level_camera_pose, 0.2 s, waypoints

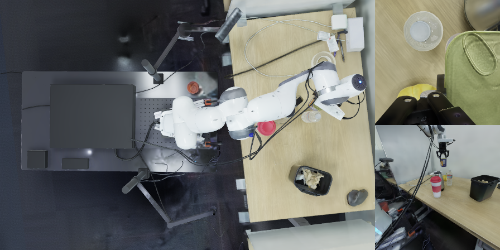R 614 1711 120, -10 98 -15, -84 0 54, 57. Camera 1997, -2 100 0, 100 2 0
R654928280490598485416500554057

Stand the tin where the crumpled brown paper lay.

R654927272491598485415500552016
